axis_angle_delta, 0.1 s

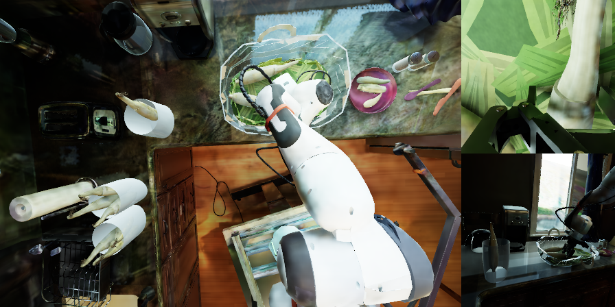R 616 -86 206, 20 33 -92, -85 52 0, 66. Camera 490 51 1066, -4 9 -100, -31 -95 -7

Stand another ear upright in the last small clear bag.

position: -0.3 -0.1 0.3; rotation: 0.26 0.74 -0.61 0.1; gripper: 6.6
